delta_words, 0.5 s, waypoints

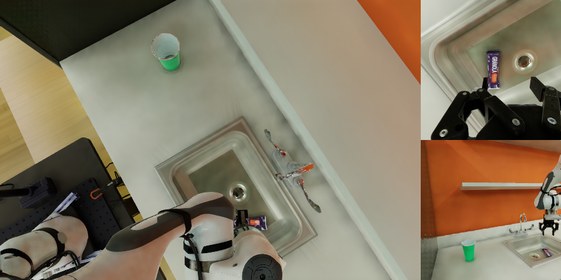R 89 765 -162, 1 100 0, -6 0 100, 71. Camera 965, 0 99 14, 100 0 0

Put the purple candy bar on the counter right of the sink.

R right 51 down 154 near 19 cw 1 tipleft 1 open 1
